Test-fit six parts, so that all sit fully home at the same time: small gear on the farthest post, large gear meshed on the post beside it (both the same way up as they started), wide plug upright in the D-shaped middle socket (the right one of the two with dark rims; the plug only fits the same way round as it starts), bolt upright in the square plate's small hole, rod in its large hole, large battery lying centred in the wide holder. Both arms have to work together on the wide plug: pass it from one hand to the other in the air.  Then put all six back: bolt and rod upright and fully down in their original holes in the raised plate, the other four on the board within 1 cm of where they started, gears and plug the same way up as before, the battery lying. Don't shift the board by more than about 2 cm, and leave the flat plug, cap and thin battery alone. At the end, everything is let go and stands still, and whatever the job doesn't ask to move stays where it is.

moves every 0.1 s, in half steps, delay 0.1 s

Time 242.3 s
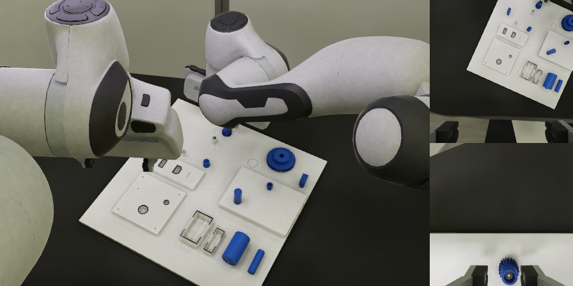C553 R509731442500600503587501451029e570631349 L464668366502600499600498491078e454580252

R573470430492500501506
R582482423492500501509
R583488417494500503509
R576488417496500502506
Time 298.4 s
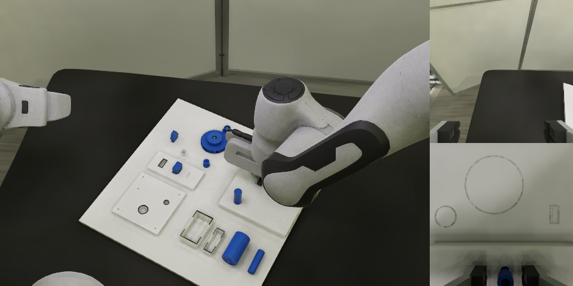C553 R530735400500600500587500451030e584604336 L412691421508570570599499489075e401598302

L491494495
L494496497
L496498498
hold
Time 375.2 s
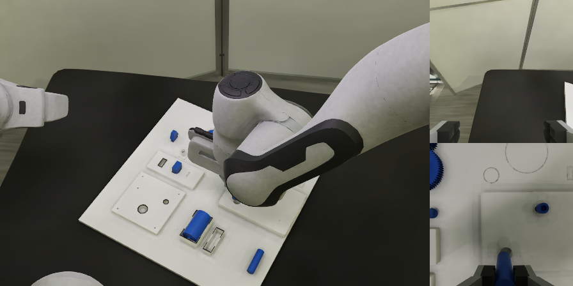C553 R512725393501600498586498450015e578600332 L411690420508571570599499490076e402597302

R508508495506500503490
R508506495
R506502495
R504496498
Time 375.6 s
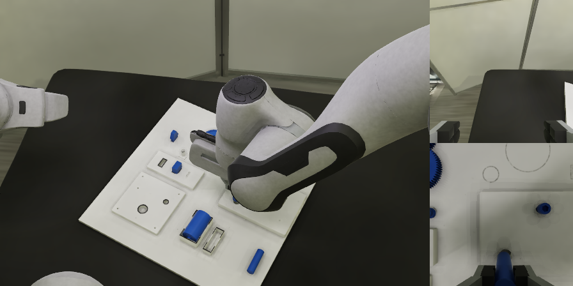C553 R513727392499600500587501450015e578600332 L411690420508571570599499490076e402597302

R502492498
R502492500
R502492500
R502494500
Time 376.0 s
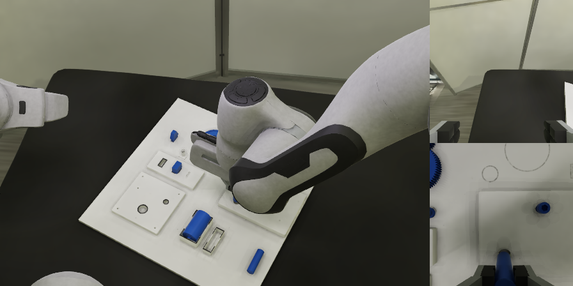C553 R513727392499600501587501450015e578600332 L411690420508571570599499490076e402597302

hold
hold
hold
hold
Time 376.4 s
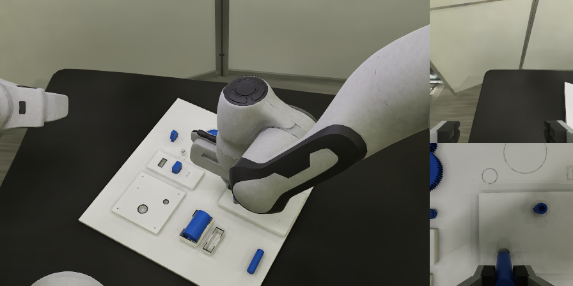C553 R513726392499600501586501450015e578599331 L411690420508571570599499490076e402597302

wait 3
R498506500
R498510500496500500490
R498512500
R498512500
R498512500
R496512500
R496510500
R496510502
R496506504
R497502506
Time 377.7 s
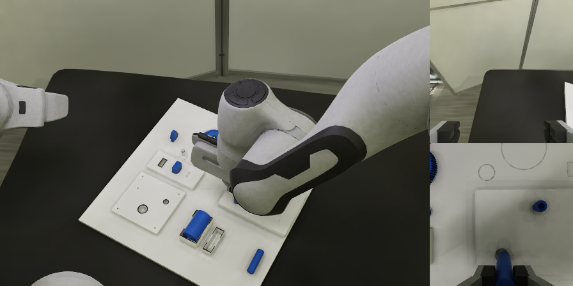C553 R513728391499600500586501449015e578600332 L411690420508571570599499490076e402597302

R499500506
R498498504
hold
hold
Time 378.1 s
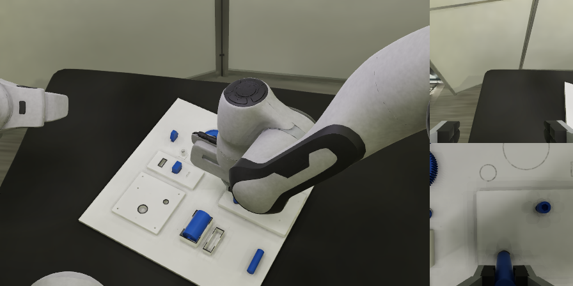C553 R513728392499600500586501449015e578600333 L411690420508571570599499490076e402597302

R500500498
hold
hold
R500502498
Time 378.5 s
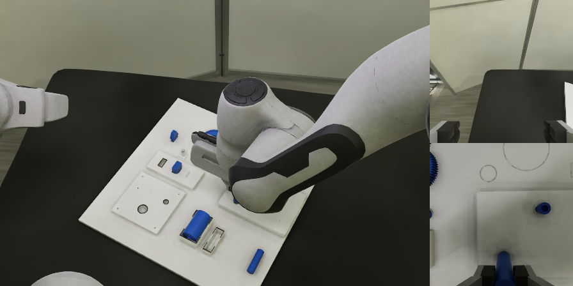C553 R513728392499600500586500450015e578601333 L411690420508571570599499490076e402597302

hold
R500504498
R500504498
R500504500
R500506500
R500508500
R500508500
R500508500
R500508500
R500506500
R500506500
hold
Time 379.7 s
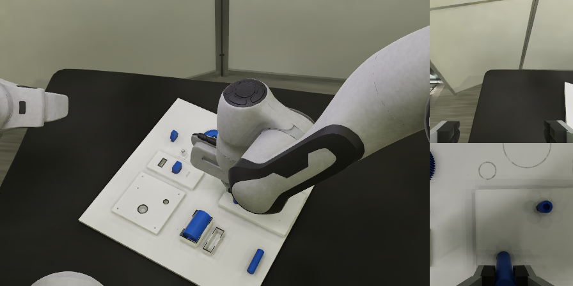C553 R513729392499600499586500450015e578601333 L411690420508571570599499490076e402597302

hold
hold
R500504500
R500510500
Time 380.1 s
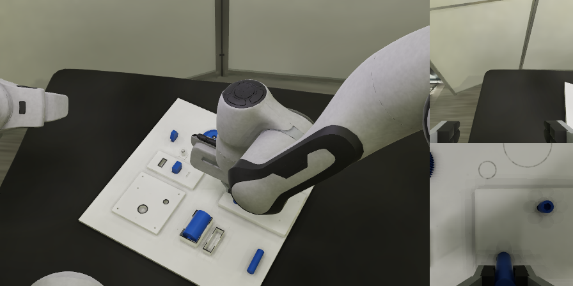C553 R513729392500600499587500450015e577601334 L411690420508571570599499490076e402597302

R500514500
R500516500
R500512500
R500508500
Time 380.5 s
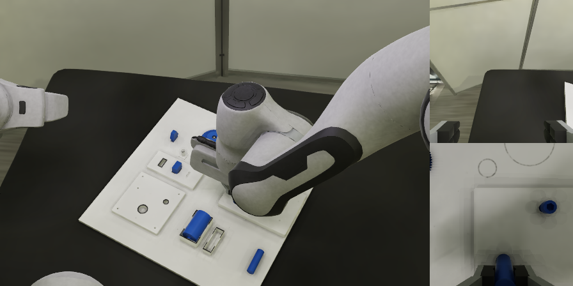C553 R513731392500600499587500451015e577602334 L411690420508571570599499490076e402597302

R500504500
hold
R500502500502504502514
R500502500502502502514
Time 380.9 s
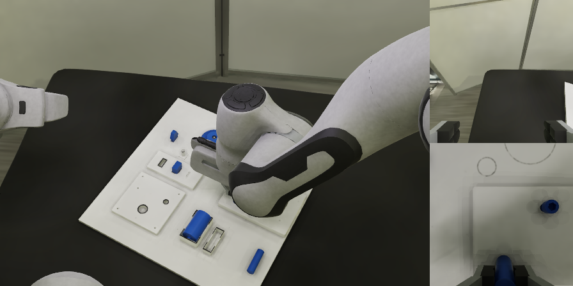C553 R513732392500600499587500450015e577603335 L411690420508571570599499490076e402597302

R500502498502502502513
hold
R500496498
R500494500
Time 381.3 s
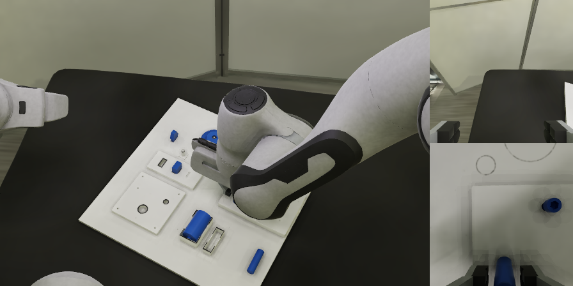C553 R513732392499600500586501449027e577603335 L411690420508571570599499490076e402597302

R502494500
R502494500
R502474500
R502454500
R498432502
R496416500
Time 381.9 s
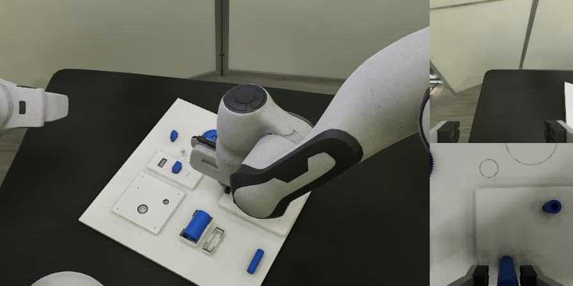C553 R512730393498600501586502449027e577602334 L411690420508571570599499490076e402597302

R477430513
R456448525494498497500
R441468535494496497500
R426486544492496497500
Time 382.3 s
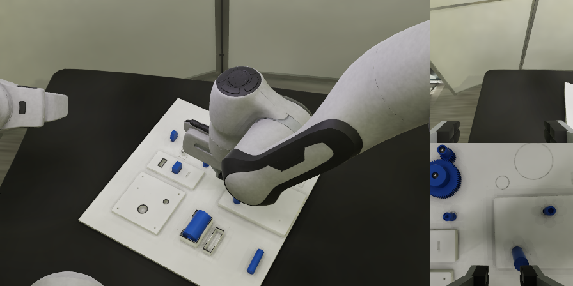C553 R509722395498600504586504449027e577598331 L411690420508571570599499490076e402597302

R417498551490498497500
R412506556488498499500
R435512545488500499500
R435516549490500499506
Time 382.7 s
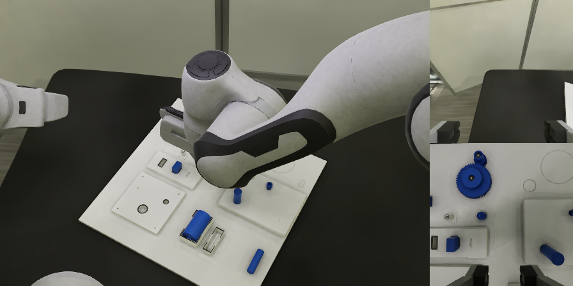C553 R497718402500600504587503450027e572603334 L411690420508571570599499490076e402597302

R431516552490502499506
R422512559490500499505
R436510545490500499500
R446532538490500499500
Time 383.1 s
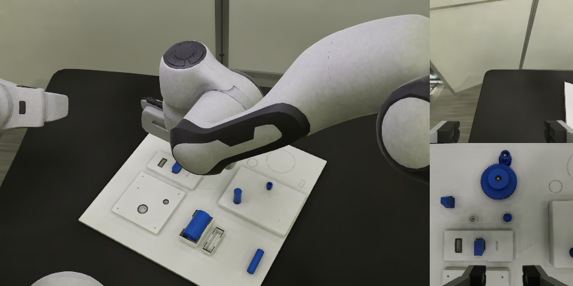C553 R488719408500600504587502450032e567609338 L411690420508571570599499490076e402597302

R459550531490500499500
R473550525490500499500
R482554518492500499500
R490550515492500499500
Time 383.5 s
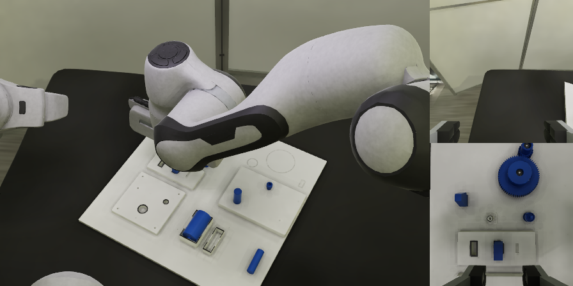C553 R482724411499600503586502450032e562616341 L411690420508571570599499490076e402597302

R495546513494500499500
R495534513
R495530511
R495526511
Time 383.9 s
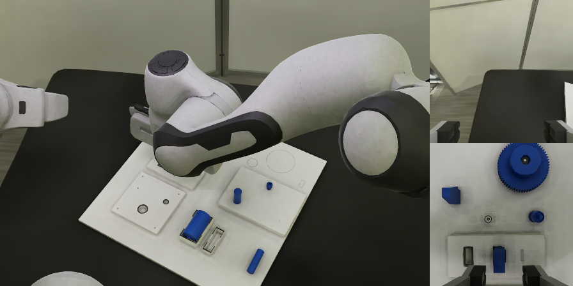C553 R482730412500600501586500449032e560621343 L411690420508571570599499490076e402597302

R495524511
R495524511
R493526511
R493526511
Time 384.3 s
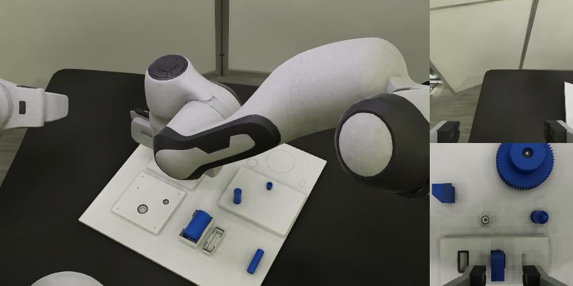C553 R482733411501600500586500449032e560623344 L411690420508571570599499490076e402597302

R493520511
R493514511
R493510511
R493506513
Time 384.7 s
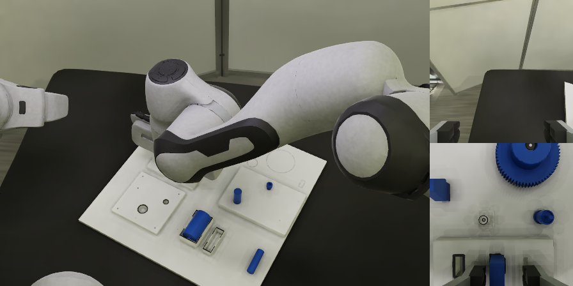C553 R482735411501600500586499449032e559624344 L411690420508571570599499490076e402597302

R493506511
R497504506
R498504502
hold
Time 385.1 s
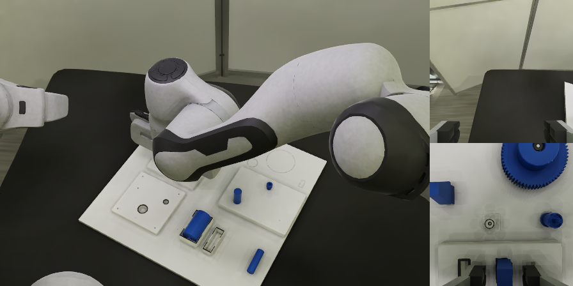C553 R481736413500600500586500449032e559626345 L411690420508571570599499490076e402597302

hold
hold
R502496498
R502496498
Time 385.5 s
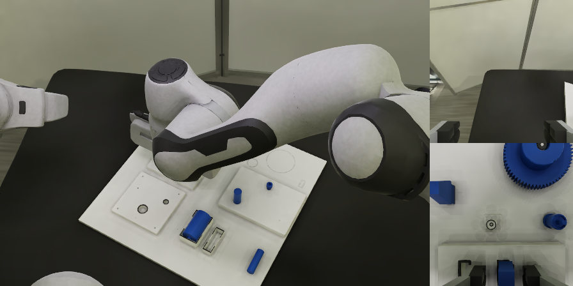C553 R481736413500600500586500450032e559626345 L411690420508571570599499490076e402597302

R502496498
R502496498
R502496498
R502496498
R502496498500500498468
R502496498500500498468
R502496498500500500481
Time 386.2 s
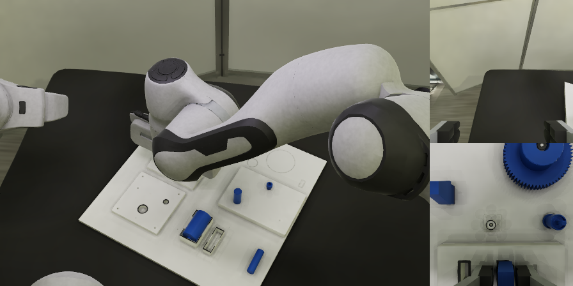C553 R481736413500600500586500450015e559626345 L411690420508571570599499490076e402597302

R502496498500500500488
R502496498500500500488
R502496498500500500488
R502486498
R502474498
R502464498
R502458498
